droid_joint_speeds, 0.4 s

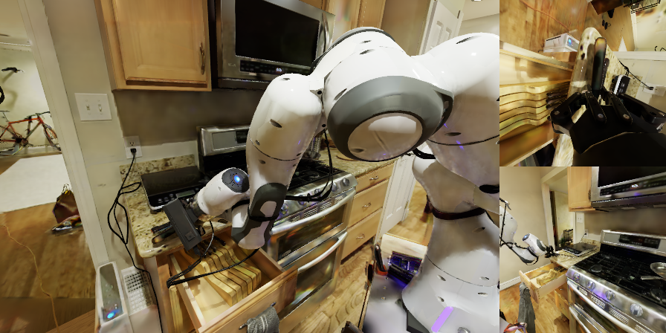R joints 56 51 -43 -120 -13 204 141, 695 197 31, 73 1 -68, 68 1 73, 23. Camera 151 541 450, 56 -76 -32, -80 -60 1

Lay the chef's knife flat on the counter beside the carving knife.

[0.27, -0.31, -0.18, -0.39, -0.04, 0.01, -0.14, 0.55]
